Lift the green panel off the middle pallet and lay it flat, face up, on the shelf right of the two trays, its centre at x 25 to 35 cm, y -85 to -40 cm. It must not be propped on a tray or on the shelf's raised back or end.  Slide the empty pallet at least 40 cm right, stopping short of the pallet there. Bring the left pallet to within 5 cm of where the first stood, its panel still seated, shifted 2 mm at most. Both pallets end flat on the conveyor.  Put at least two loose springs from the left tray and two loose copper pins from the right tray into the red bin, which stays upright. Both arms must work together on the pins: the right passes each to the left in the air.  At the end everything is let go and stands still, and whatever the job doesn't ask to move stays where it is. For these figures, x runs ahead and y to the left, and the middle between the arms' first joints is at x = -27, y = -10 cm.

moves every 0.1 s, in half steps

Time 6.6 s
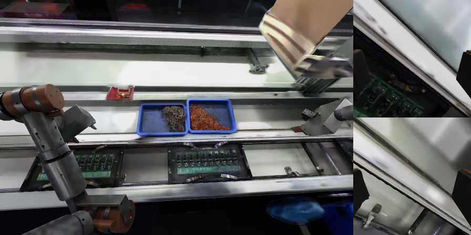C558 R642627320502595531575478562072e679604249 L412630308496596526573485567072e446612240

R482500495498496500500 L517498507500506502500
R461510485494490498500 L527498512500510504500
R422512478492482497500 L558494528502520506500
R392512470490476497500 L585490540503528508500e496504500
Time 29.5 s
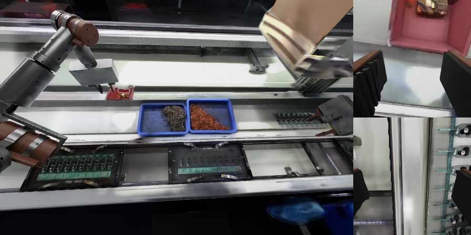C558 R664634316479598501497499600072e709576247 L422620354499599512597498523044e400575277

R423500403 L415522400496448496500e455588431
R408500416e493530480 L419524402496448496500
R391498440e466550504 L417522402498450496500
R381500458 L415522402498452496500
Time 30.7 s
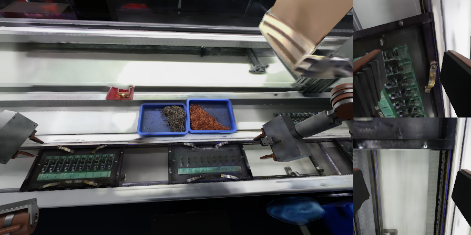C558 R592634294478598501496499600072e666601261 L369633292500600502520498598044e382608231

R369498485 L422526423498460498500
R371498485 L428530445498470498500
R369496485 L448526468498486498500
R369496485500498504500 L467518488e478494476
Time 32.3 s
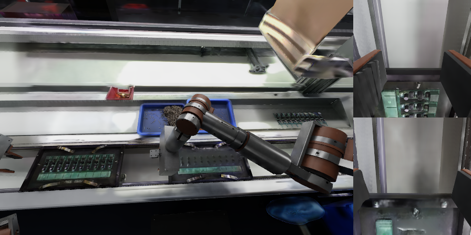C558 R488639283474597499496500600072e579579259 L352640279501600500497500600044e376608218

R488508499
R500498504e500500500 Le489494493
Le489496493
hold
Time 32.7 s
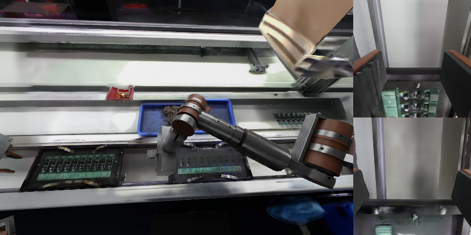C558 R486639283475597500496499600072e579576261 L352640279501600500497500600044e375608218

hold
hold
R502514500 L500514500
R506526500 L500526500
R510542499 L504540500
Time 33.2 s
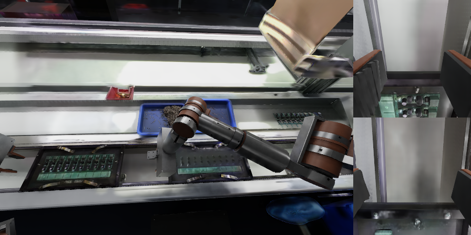C558 R486642283474596500496499600072e579577261 L352643280500600501497499600044e375608216

R512552501 L506552500
R510540499 L506538498
R506526500 L504522498
R510512501e515504511 L508510499
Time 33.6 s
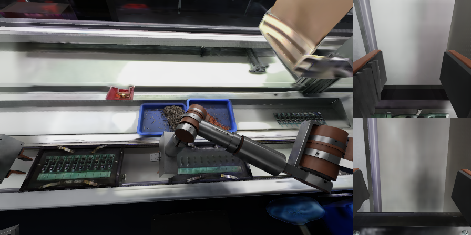C558 R488650283474597499496500600072e581580260 L353650279501600501497499600044e377610214

R514502499e521506517 L514504499
R518500503 L518502501
R518500503 L520500501
R524502502 L526500502
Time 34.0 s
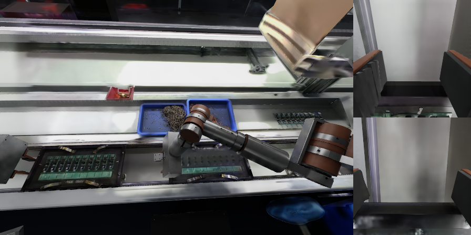C558 R491650283474597500496499600072e585582262 L356651279500600501497499600044e379611214

R530502502 L532500502
R546502503 L548500503
R560502504 L564502503
R581504506e586532530 L585502504e559526510
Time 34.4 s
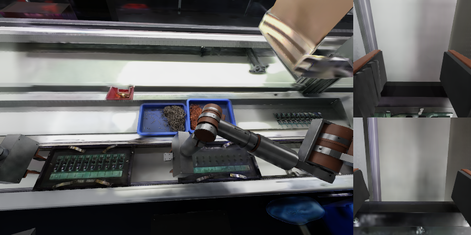C558 R500649283473596500496499600072e594588265 L366651280500600501497499600044e384614214

R595502505e598532529 L599500505e569528513
R605504508 L607500506
R609506506 L609502504
R609504506 L611502506
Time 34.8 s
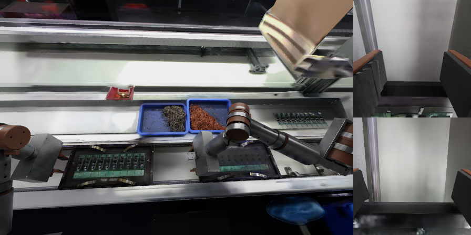C558 R525649285473596500496499600072e618594270 L391651281500600501497499600044e401620217

R609504506 L611502506
R609504506 L611500504e587516512
R609504508 L611500504e593512511
R609504506e603512487 L613500506
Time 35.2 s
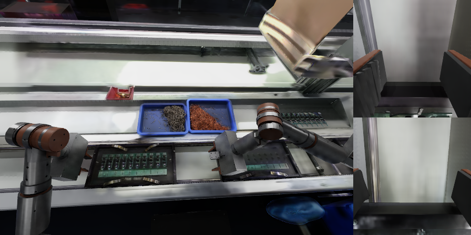C558 R545650285474596500496499600072e638597271 L411651281500600501497499600044e416623219

R609502506e603508481 L611500506
R609502504 L613502504
R609502506 L611502504
R611504506 L611500504
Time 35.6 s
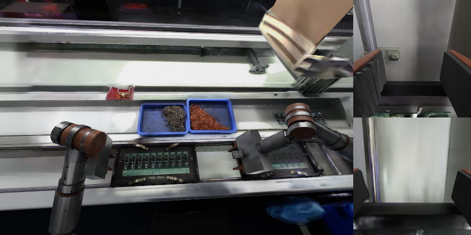C558 R570650286474596500496499600072e662596267 L438650282500600501497499600044e433623220

R611504506 L611500504
R603502505 L611500504
R594502503 L610500502
R577502505 L608500502e537490513
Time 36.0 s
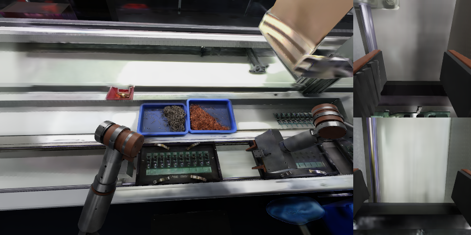C558 R589650287474596500496499600072e681590263 L459650283500600501496499600044e445621220

R562502504 L608500502e530488520
R542502501 L600500503
R526502502 L594500503
R512500501 L574502503e518488523
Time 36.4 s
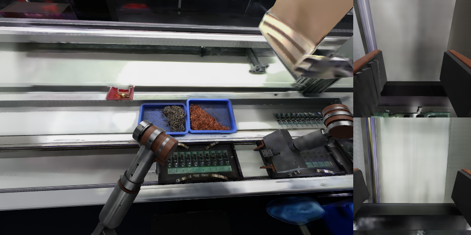C558 R598650288474597500496499600072e689586260 L483650284501600501497499600044e454617224

R504500500 L560500500e502492526
L536500501
L524500500
L512502499e487500515
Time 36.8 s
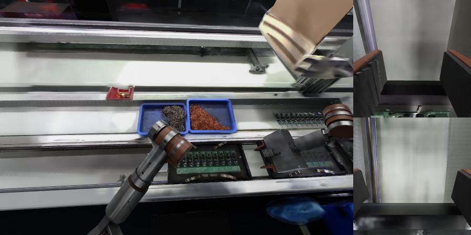C558 R599650288474597500496499600072e689586260 L491650284501600501497499600044e455616227

Le483502515
hold
hold
hold
hold
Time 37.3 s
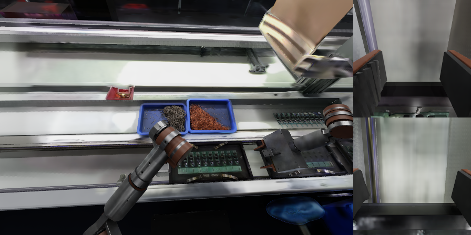C558 R599650288474597500496499600072e689586260 L491650284501600501497499600044e454616229

R498480500 L496478500500498500470
R496458500 L494458500500498500470
R481432515502514504500 L486436527500506500490e486478561
R468414530504528506500 L476418552500510500500e477464592
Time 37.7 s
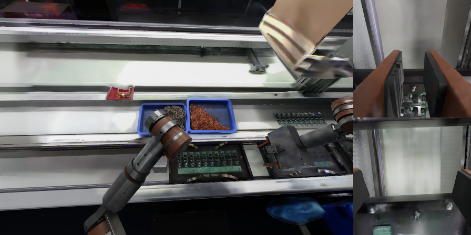C558 R597640289474597502504499600072e687584263 L489640287501600500500500600016e453613237

R450436556509548509500 L461440593502516502500
R437460575513568511500 L456470619502522500500
R435466573511572511500 L451480622502520500500
R431466573511572513500 L451478622502520500500e435436597
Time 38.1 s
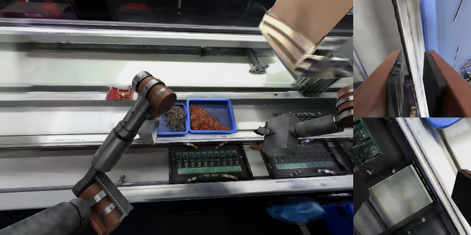C558 R587631302473594521547494588072e678588268 L481633308501600500514499599015e446604255

R431468575511572513500 L453478622500520500500e437426595
R429466575511572513500 L447478624500522502500
R431466573511572513500 L460508591500516502500
R429466571511572513500 L474540558500508502500
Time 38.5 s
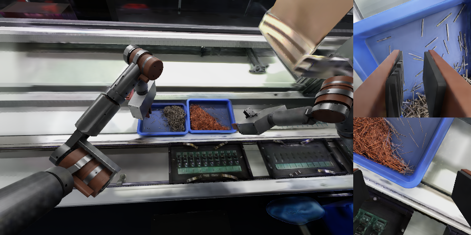C558 R572624322485588545592495540072e651594273 L471633334501600501530499595015e435589271

R438470561509560511500 L488542525
R446474552507550510500 L496530504
R463484537504536506500 L498518498
R473488518502520504500 L500506498
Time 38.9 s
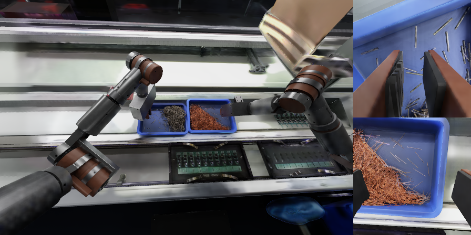C558 R563619331497585552600500507072e631594274 L470638336500600500531500595015e434589272

R488494507502510502500
R496498502
hold
hold
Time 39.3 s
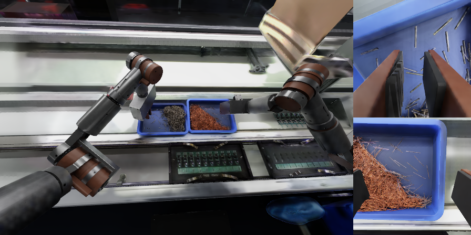C558 R562619332498585553600500503072e629593275 L470638336500600500531500595015e434589272

R504506504494492496460
R506512506489482493460
R513522515479466487463
R522532522471454482478
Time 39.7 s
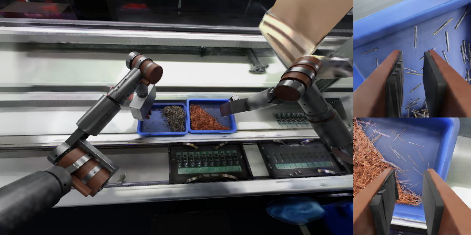C558 R563622333496590543598495520021e631591277 L470639336500600500531500595015e434589272

R526534526468452480493
R524534524466448478500
R518534521475460484500
R511536519483476491500
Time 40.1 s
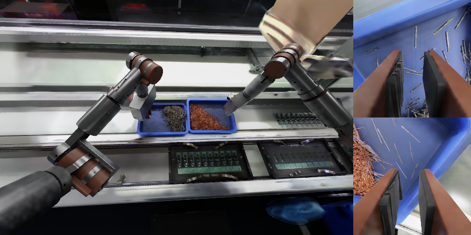C558 R569631339499598519582490557014e631581284 L470639336500600500531500595015e434589272

R507532512492488495500
R502524506
R500514502
hold
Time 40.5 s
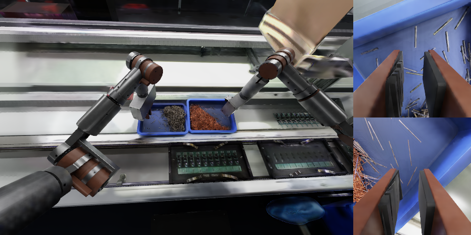C558 R569635341499599517580490560014e630581284 L470639336500600500531500595015e434589272

hold
hold
R496508506500500500494 L494508504500500500494
R491516511500500500494 L488516507500500500494
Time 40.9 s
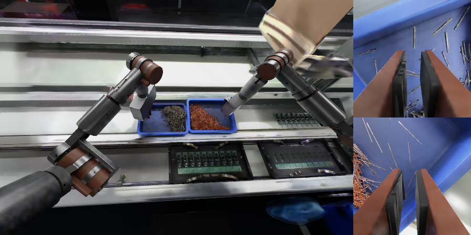C558 R569636341499599517580490560009e630581284 L471639336500600500531499595010e434589272

R493526509 L490526505
R497532508 L494534502
R498526506 L496526500
R500518502 L498518498
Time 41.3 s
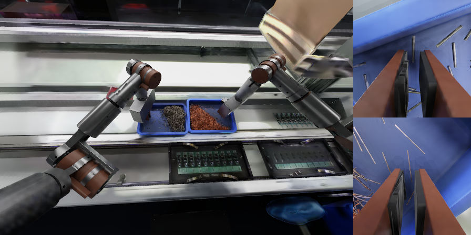C558 R567642343499599517580490560008e628582283 L469645337501600500531499595009e433591271

R500508500 L500510500
hold
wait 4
R500502500 L500502498
R500504500
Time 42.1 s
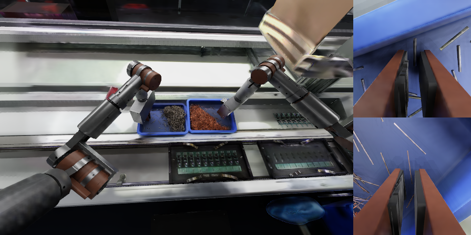C558 R567643343499599517580490560008e627582283 L469647337500600500531500595009e433591270

R500504500 L500502500
hold
R500502502 L500502500
R500504502
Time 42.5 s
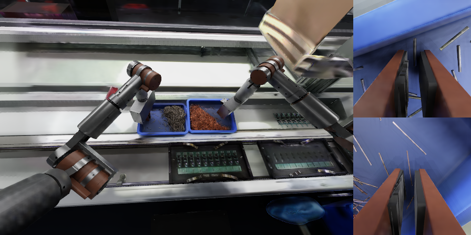C558 R567643343499599517580490560008e627582283 L469647337501600500531500595009e433591270

R500504500
hold
R500502500
R500504500
hold
R500500500
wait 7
R500502500500500500495 L500500500500500500495
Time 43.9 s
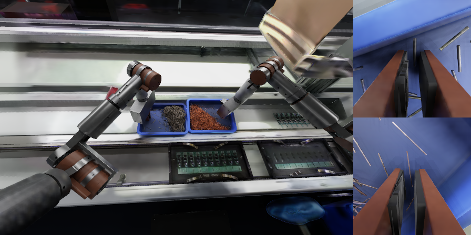C558 R567644343499599517579490560005e627582283 L469647337501600500531500595006e433591270

R500502500500500500495 L500500500500500500495
hold
hold
hold
R500492498 L500494500
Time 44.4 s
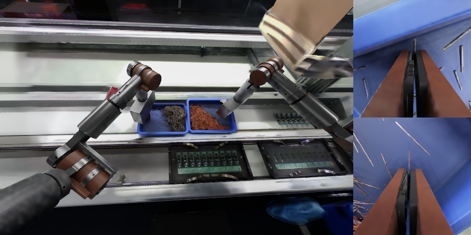C558 R567644343499599517579490560002e627582283 L469647337500600500531500595002e433591271

R500486498 L500486500
R500472498 L502470500
R502460494 L500458500
R500466496 L500466502
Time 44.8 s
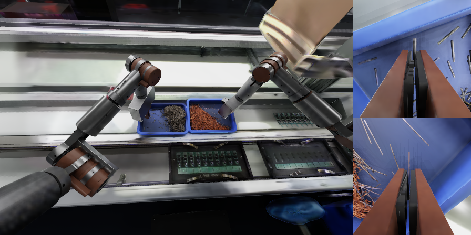C558 R567639341500599516579490560002e628581283 L469641336500600500532500595002e433590272

R500478500 L502478502
R500490500 L500490502
hold
hold
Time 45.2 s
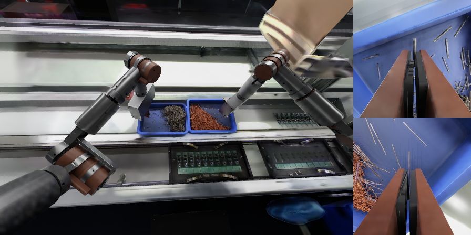C558 R567637341500599516579490560002e628580284 L469639337500600500532500595002e433588273

hold
R498480496 L500478500
R497458492 L498458502
R459440483493512513500 L478444522502522500500
R422432472484524523500 L454436535504544502500
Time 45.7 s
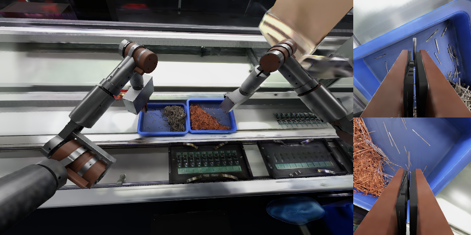C558 R565629339497599514582494556002e627578285 L467631338501600500539500592002e432585275

R393448464478528530500 L433452551506558504500
R375470463475532536500 L422472562508570505500
R375480463475530544500 L414478564508572505500
R381484464476528550500 L414478564506574506500
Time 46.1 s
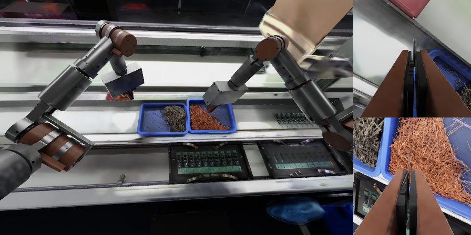C558 R536619331466594499589532531002e613579281 L449623352499600507585497553002e417574281

R387488464476526558500 L416482562507574508500e453458515
R389490464479524566500e477586427 L418484560508572505500e459460511
R405496467482522559500e474582422 L431520551506554504500
R418498470484520551500 L441554544502536504500
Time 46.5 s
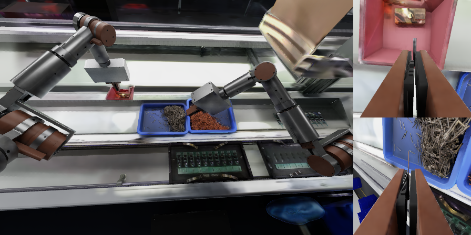C558 R513617325427569497568573509002e608594269 L433625365500599513600499507002e409567284

R446500478488512535500 L466580527500518502500
R471504484491506519500 L483594513
R485500493497502508500 L492588503
R496500498 L498576498
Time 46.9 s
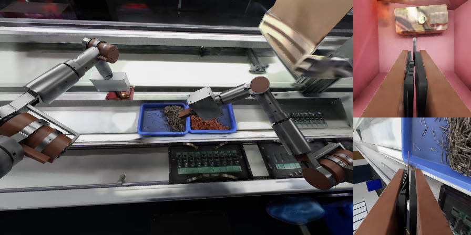C558 R507617322419558497558581503002e606599262 L430643368500599513600500503002e411569283

L500556498
L500536496
Re512500505 L500516498
Re512500505 L500504500
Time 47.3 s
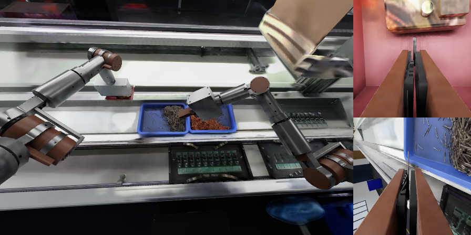C558 R507616322418557497557582503002e606599262 L430650368500599513600500503002e413570283

hold
hold
hold
L500500500500500500522
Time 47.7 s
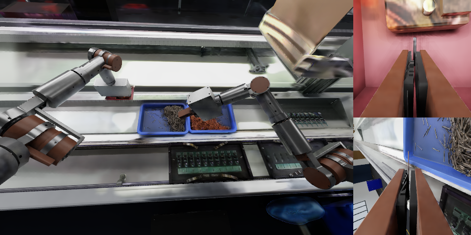C558 R507616322418557497557582503002e607599263 L430650368500599513600500503010e413570283

L500500500500500500522
L500500500500500500506
hold
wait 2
L500476500
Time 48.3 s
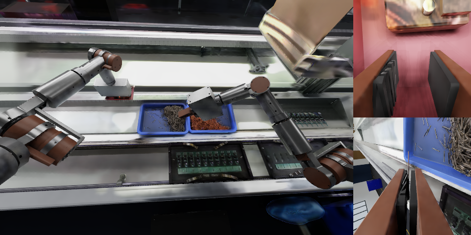C558 R507616322418557497557582503002e607599263 L430649368500599512600500503024e413570283

L500454500
L502412498
L500378494
L525380482501500490500
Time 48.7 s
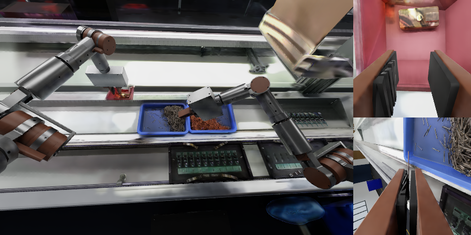C558 R507616322418557497557582503002e607599263 L431629366501599512600499502024e409568283

L552392464501500480500
L583434452497502464500e499538482
L612470442497504452500e514566471
L622486437496502448500
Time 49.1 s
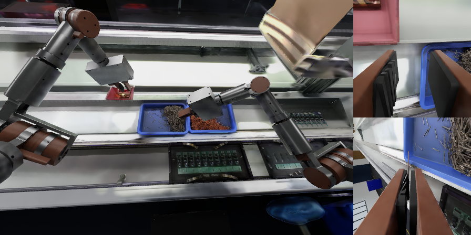C558 R507616322418557497557582503002e607599263 L447616356525596510597475501024e407574280

L620488435496504450500
L622488433496504450500
L620488433494502450500
L620486435494502448500
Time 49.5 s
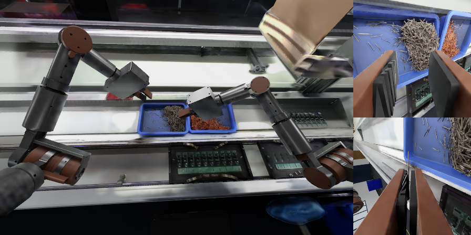C558 R507616322418557497557582503002e607599263 L477612340564577506577436500024e414591269

L620486435494504450500e570574441
L607504448495502462500e574558447
L598516465498502472500
L567520481497502486500
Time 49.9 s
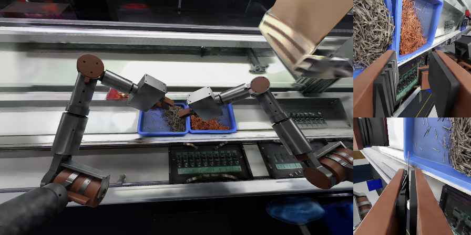C558 R507616322418557497557582503002e607599263 L500612331582558503558418501024e427602260

L538520493
L516510499
hold
hold
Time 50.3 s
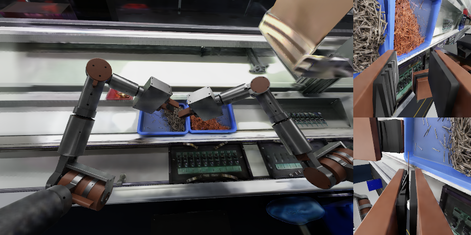C558 R507616322418557497557582503002e607599263 L503614330582557502557418501024e429603259

hold
L510510499500500500495
L522518498500500500495
L524516498500500500495
L520512499500500500495
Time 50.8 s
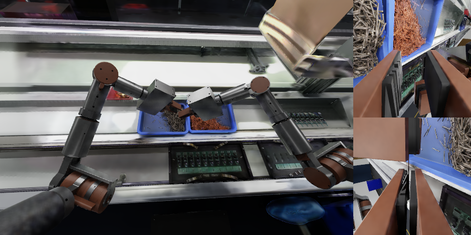C558 R507616322418557497557582503002e607599263 L506616330582557503557418501018e431603258

L510508499500500500495
L502502500500500500495
L500500500500500500495
L500500500500500500495
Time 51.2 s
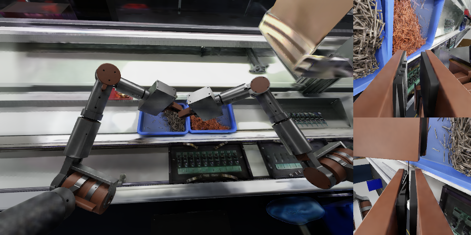C558 R507616322418557497557582503002e607599263 L507617330582557503557418501008e432603258

L500500500500500500495
L500500500500500500495
hold
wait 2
R500500500500500500512
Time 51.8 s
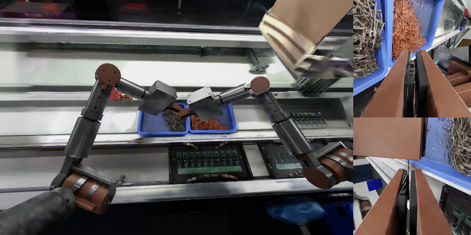C558 R507616322418557497557582503005e607599263 L508617330582557503557418501002e432603258

R500500500500500500512 L500500500500500500508
hold
hold
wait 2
R516492501 L484490499
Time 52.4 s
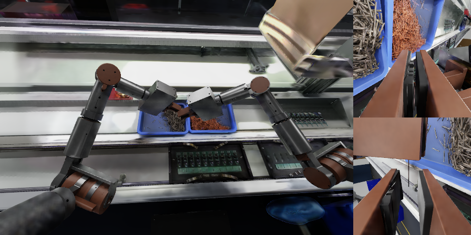C558 R507616322418557497557582503013e607598264 L507617330582557503557418501003e431603258

R530484502 L466480500
R545492509507494479500 L438486525503498514500
R555500514511486457500 L415494544504496530500
R564500523518480445500 L400496559507496540500
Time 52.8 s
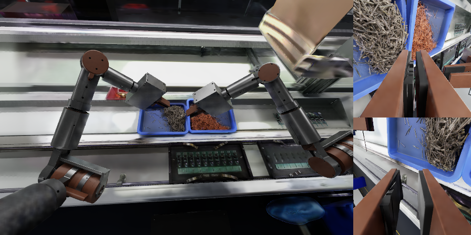C558 R518615324433574495573567512013e610592271 L492615336573569505569427500002e424598264

R570504527519478436500 L389502568507496544500
R575506533522474438500 L385502572507496546500
R575506535522470442500 L385504572507496546500
R571508535523454460500 L385502570505496546500
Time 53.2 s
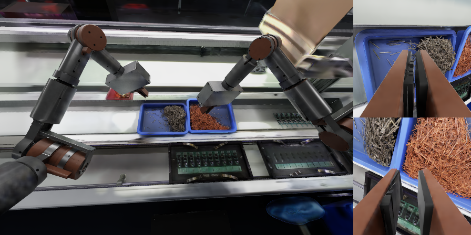C558 R534618330472596499588526540013e610575283 L467617352544589511589455500002e416584275

R567508533520436476500 L385502570505496546500e491432543
R571510535521434480500 L387500570507496546500e499434536
R575512537521436480500 L389502568507496546500
R577514537519436481500 L402534557505496540500
